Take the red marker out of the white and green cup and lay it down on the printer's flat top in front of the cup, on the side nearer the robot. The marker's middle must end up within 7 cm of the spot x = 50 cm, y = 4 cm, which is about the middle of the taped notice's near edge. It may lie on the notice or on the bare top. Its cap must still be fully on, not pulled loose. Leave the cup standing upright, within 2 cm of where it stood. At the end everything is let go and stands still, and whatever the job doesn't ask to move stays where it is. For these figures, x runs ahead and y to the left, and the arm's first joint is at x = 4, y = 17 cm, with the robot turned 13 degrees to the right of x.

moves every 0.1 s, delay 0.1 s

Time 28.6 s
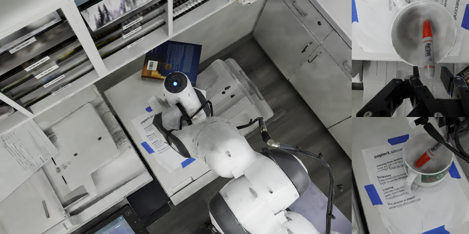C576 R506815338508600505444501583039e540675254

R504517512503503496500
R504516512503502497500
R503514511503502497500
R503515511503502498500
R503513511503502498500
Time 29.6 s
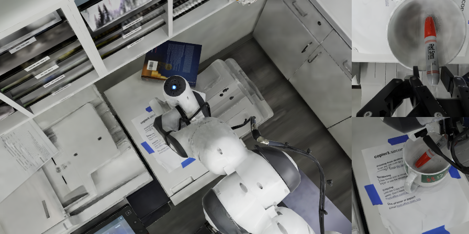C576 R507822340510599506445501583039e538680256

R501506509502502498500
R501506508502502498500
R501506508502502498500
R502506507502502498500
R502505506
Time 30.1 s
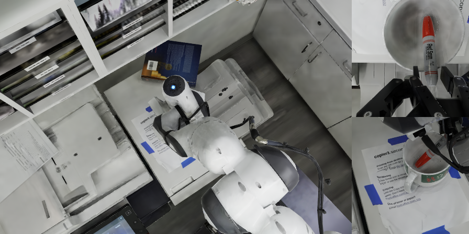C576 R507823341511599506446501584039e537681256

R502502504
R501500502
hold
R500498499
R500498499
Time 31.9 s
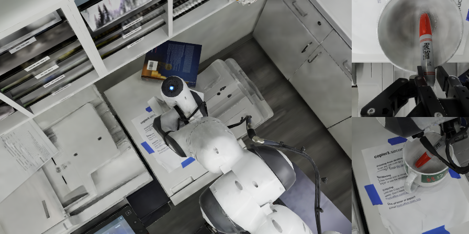C576 R507824342512599508446500584020e537683256

R501496496499499501481
R501496496499499501481
R500497497499499501481
R500491498
R501485500
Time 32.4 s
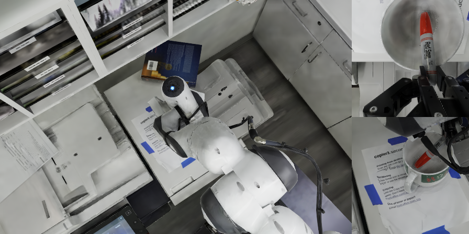C576 R507823341512599508446500584020e537681256

R502477501497500504490
R503471501494500508490
R504464500490500513490
R504459499487500517490
R503459498486500518490
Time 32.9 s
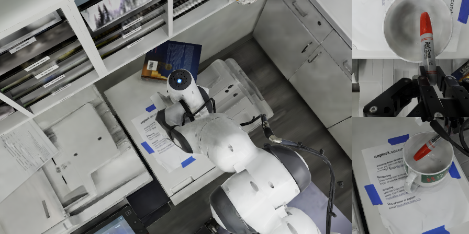C576 R507815342504600504445499584020e543676256

R501461496486500518490
R498474494490500512490
R496487494493500507490
R494498493496500504490
R492504492496500502490
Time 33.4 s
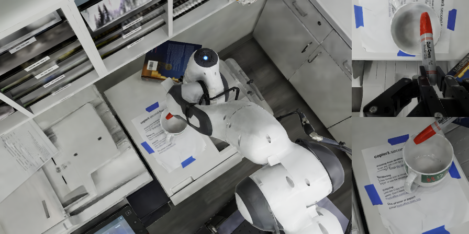C576 R509802343488599494445499584020e554669258

R494505494497501502490
R496504497497501502490
R498503499
R499503500
R500503502
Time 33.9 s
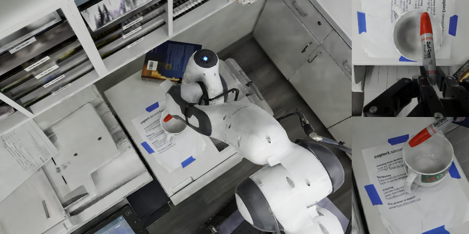C576 R508803341487599492445500584020e554669258

R499503503
R499502503
R498502504
R498501503
R499500502
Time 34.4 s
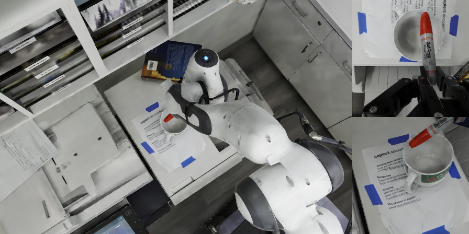C576 R508803341486599491446500584020e554669258

R499500501
hold
hold
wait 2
R504500489498500503490
R507500479496500507490
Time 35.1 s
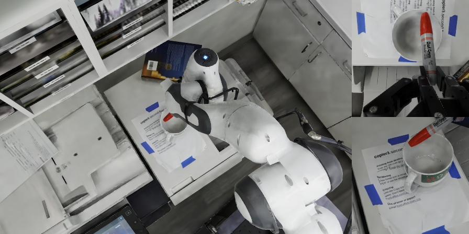C576 R508803342486599491446500584020e555670259

R512504466493500511490
R518507456491500513490
R517503463493500510490
R518505461493500511490
R516508459493500512490
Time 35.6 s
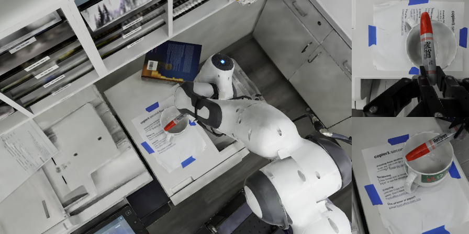C576 R511808333473595482446501584020e560669260

R515510457493500513490
R517516456492500513490
R517520456491500514490
R516522460491500513490
R515529463493500511490
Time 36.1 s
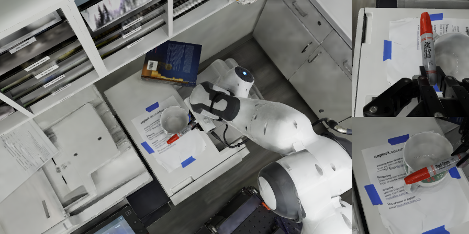C576 R514813319456585472446500584020e567669263

R514535465494500509490
R512538466495500507490
R511542468496499504490
R511543472
R510540478
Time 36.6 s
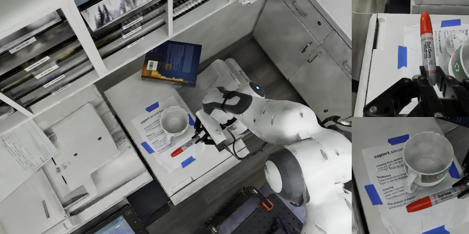C576 R518825308446577465446500584020e572675269

R508537484
R507532489
R506528493502501498490
R506524496502501498490
R506521498502501498490
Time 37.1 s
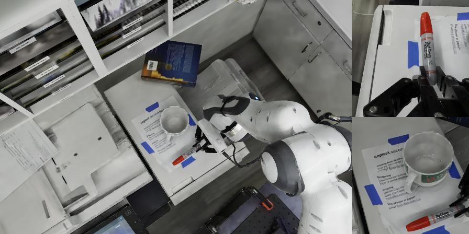C576 R519836303446576464445500583020e572682274

R507519499501501497490
R506517499501501497490
R506516499501501497490
R506515499502501497490
R506514499502501497490
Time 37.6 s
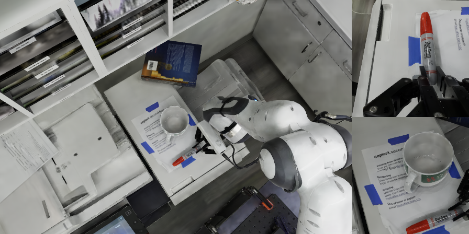C576 R519841302445576464445500584020e572686276

R506513499502500497490
R506511499
R507509499
R507507499
R507507498501501497490
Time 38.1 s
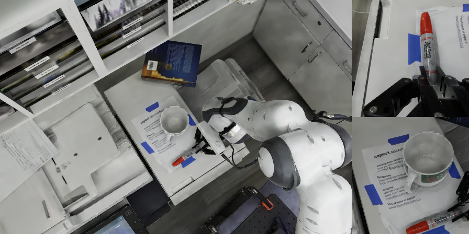C576 R519843302445576465445500584020e572688277

R507506498501501497490
R507506498501501497490
R506505497
R505503497
R503501497
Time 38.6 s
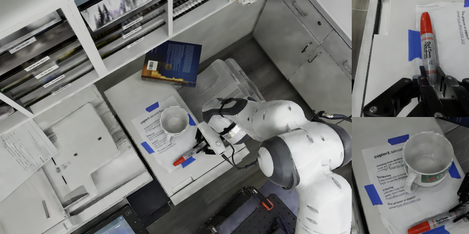C576 R520845303446577466446500584020e572688277

R502499497
R501498498
R500498499
R500497500
R500497500
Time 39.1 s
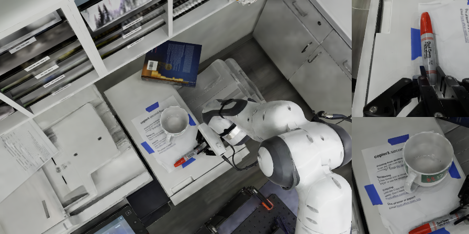C576 R521845302447578466446500584020e572688277

R500497500
R500497500
R500497500
R500497500
hold
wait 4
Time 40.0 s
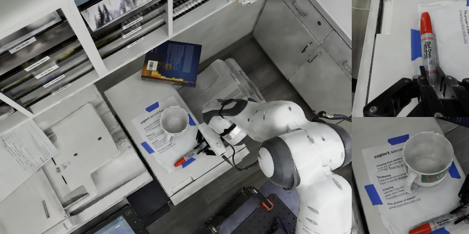C576 R521845302447578466446500584020e572688277

hold
R500500501500500500527
R500500501500500500527
R500500501500500500527
R499500500500500500518
R500486500500500500509
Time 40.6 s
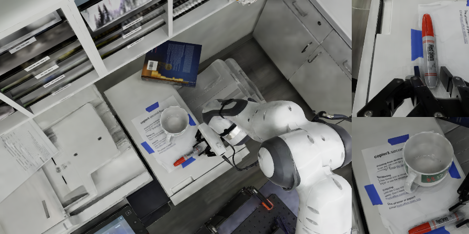C576 R521845302447578466446500584041e572687277

R501473501
R506451501500500500532
R510433500499500500532
R517423498499499500539
R523421496499498500529
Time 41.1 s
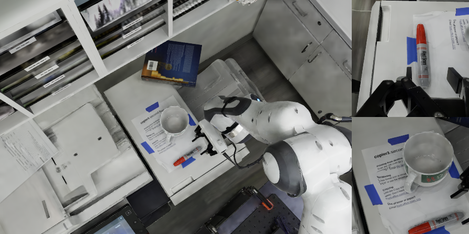C576 R521833304446578467447499585063e573679272

R522443493499498499520
R517466491498498499511
R511486490498498498500
R507499491498497498500
R505503493498497498500
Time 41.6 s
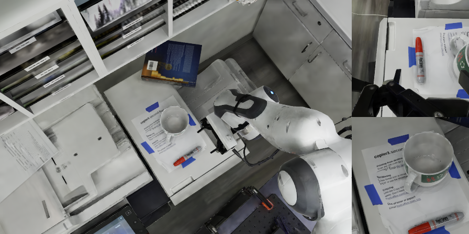C576 R525816304445577468448498585088e576665262

R504503496498497499500
R503502498
R502501500
R500501502
R498501503
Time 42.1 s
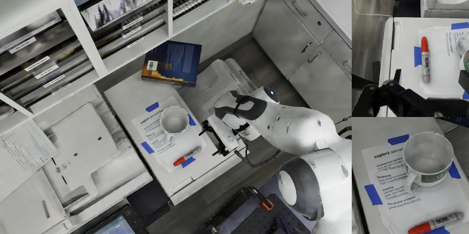C576 R527816302447577466446500584088e576665262

R497501503
R498501503
R499502502
R500502501
hold
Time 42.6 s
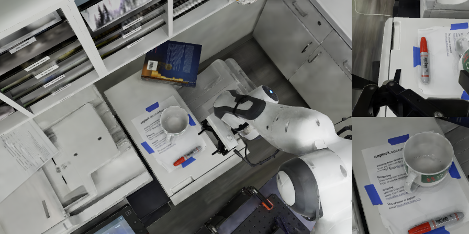C576 R526816303447578465445500584088e576665262

hold
hold
hold
hold
hold
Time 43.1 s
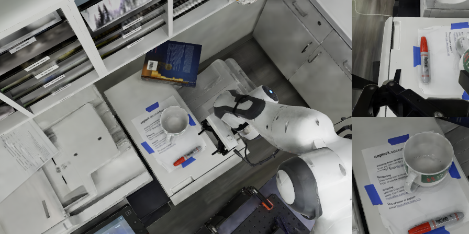C576 R526816303447577465445500584088e576666262

hold
hold
hold
hold
hold
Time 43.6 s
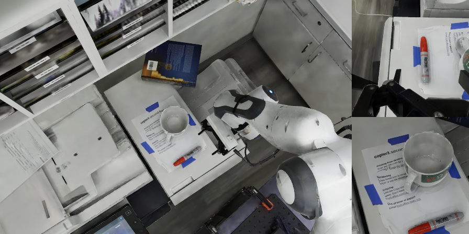C576 R526816303447577465445500584088e576666262

hold
hold
hold
hold
hold
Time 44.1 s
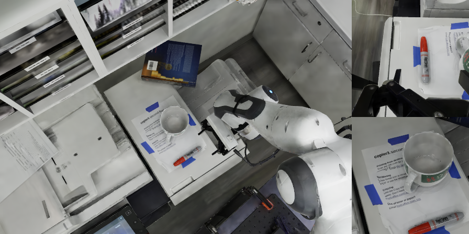C576 R526816303447577465445500584088e576666262

done
